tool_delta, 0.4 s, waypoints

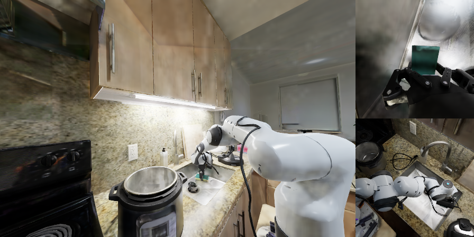R 231 568 1051, 8 98 18, -40 19 -90, 75. Camera 582, 0 -2 100, 100 3 0

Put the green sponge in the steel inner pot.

R500500500497501500472
